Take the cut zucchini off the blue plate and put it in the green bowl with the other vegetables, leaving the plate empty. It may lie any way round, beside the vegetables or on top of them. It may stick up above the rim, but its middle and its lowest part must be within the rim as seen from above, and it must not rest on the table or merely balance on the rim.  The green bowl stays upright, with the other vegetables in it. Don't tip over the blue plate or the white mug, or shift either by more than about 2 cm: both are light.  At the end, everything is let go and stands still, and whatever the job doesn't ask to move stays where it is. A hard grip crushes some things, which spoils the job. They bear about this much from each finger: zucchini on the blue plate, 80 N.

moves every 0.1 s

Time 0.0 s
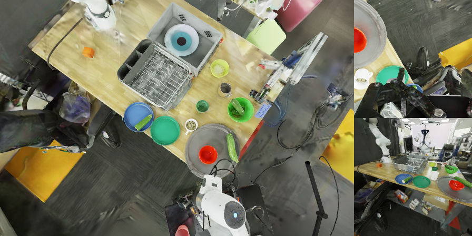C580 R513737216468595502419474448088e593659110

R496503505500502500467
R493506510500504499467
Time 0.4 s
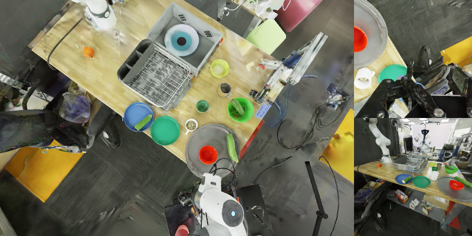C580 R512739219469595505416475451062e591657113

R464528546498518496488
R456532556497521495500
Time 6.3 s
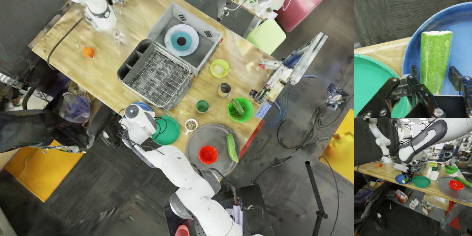C580 R449828303501600499433501574055e520721215

R499501503
R499501503
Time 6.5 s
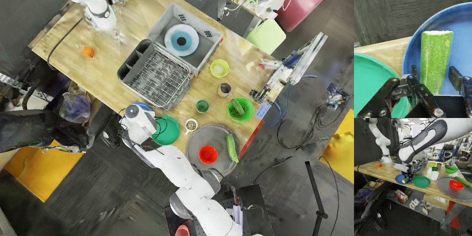C580 R449828304501600499432501573055e520721215

R499501503
R499501502
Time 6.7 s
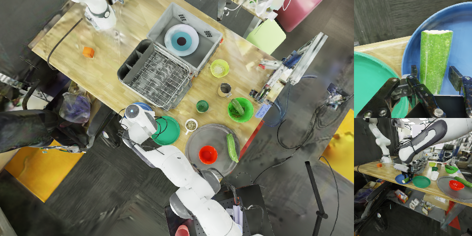C580 R449828304500600499431501573055e520721215

hold
hold
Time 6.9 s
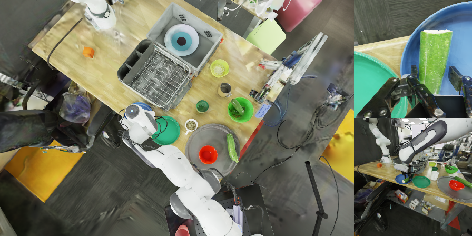C580 R449828304500600500431500572055e520721215

hold
hold
hold
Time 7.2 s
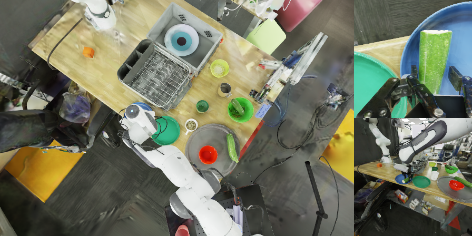C580 R449828304500600500431500572055e520721215

R500500500500500499460
R500500500500500499460
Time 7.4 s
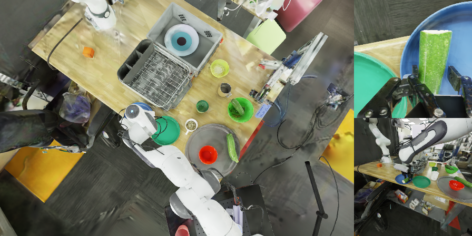C580 R449828304500600500431500572052e520721215

R500500499500500499460
R501500499500501500460
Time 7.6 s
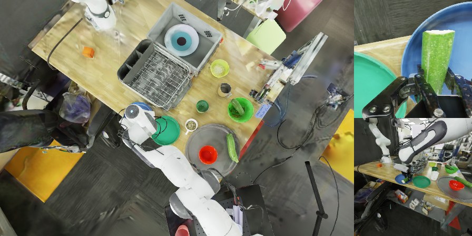C580 R449828304500600500431500572036e520721215

R501500499500501500464
R501500499500501500464
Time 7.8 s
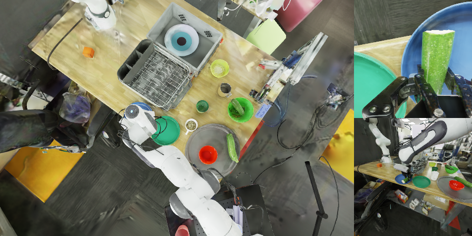C580 R449828304500600500431500572036e520721215

R501500499500501500464
hold
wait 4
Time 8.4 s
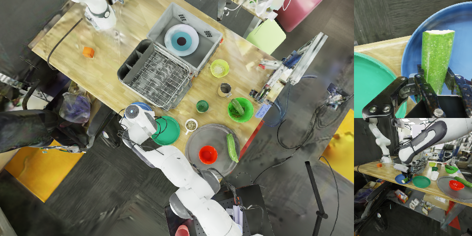C580 R449828304500600500431500572036e520721215

hold
hold
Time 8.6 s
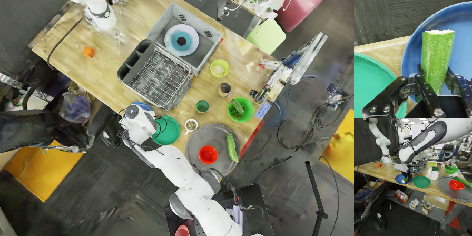C580 R449828304500600500431500573036e520721215

hold
hold
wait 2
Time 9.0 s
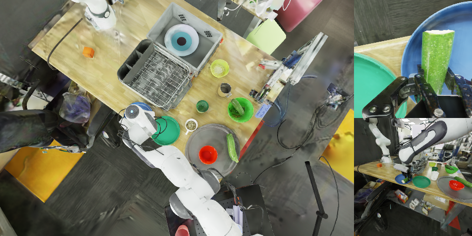C580 R449828304500600500431500573036e520721215

hold
hold
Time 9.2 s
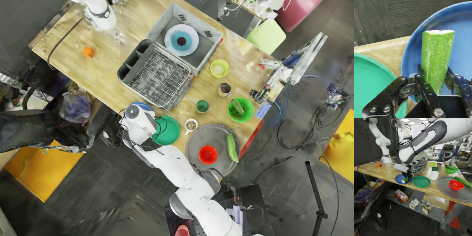C580 R449828304500600501431499573036e520721215

hold
hold
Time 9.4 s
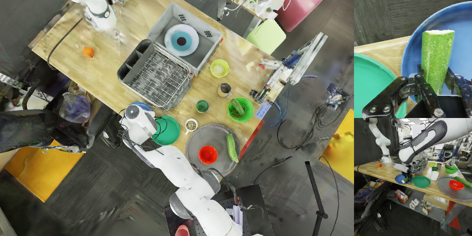C580 R449828304500600501432499573036e520721215

hold
R501492499
R501485499
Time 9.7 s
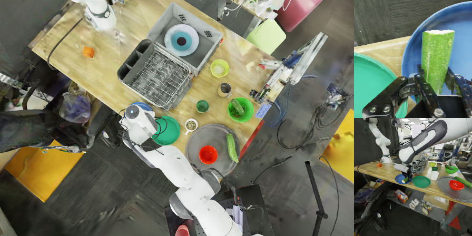C580 R449828304500600501431499573036e520720215

R501465500
R501446501
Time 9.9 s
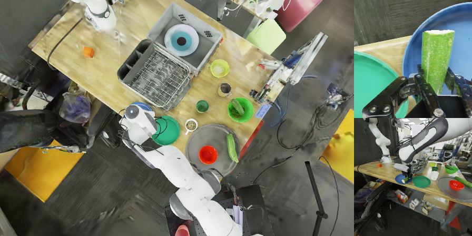C580 R449825304500600501431499573036e520717215

R510426501500502499490
R521413499499503498490
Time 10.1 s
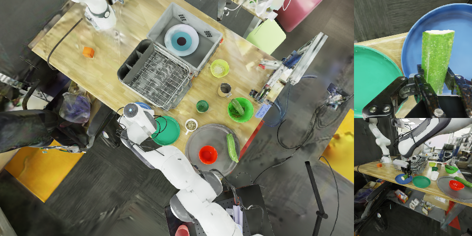C580 R449815305499600502432498573036e521711215

R543416498499505497490
R562424497500507497490
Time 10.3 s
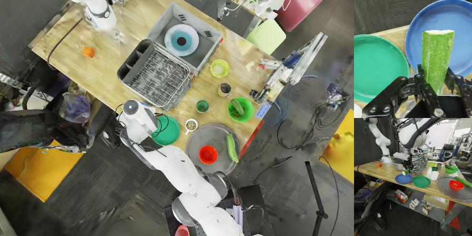C580 R452806306500600502433498574036e523704214

R581445496500510496490
R591463494500511496490
